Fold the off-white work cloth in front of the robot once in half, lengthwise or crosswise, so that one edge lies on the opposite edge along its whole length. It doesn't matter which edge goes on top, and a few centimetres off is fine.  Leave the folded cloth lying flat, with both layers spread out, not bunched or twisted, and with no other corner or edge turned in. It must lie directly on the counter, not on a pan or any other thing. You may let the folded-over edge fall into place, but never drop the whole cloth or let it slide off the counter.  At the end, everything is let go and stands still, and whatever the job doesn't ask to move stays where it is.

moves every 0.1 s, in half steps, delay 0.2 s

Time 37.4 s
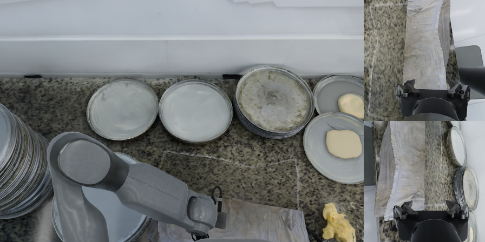C562 R609774278483568571510429570089e603655164 L522770290518598504487507401089e446638306

hold
hold
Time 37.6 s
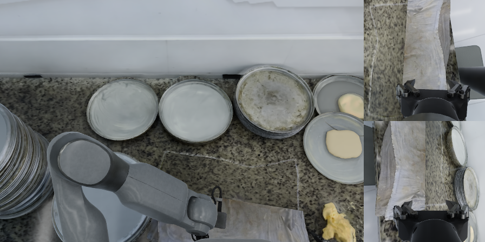C562 R609774278483568571510429570089e602656163 L522770290518598504487507401089e446638306

hold
hold
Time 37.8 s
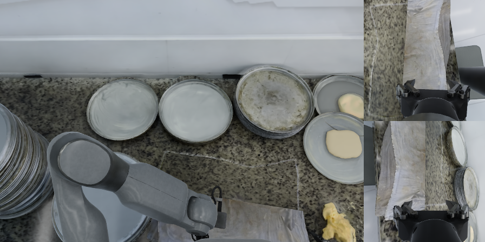C562 R609774278483568571510429570089e602656163 L522770290518598505487507401089e446638306

hold
hold
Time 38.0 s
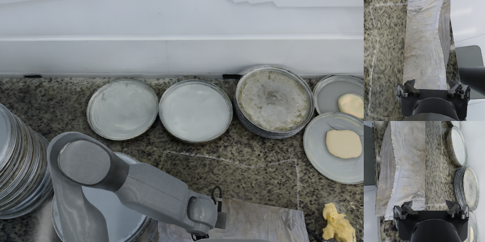C562 R609774278483568571510429570089e602656163 L521770290518598505487507401089e446638306

hold
hold
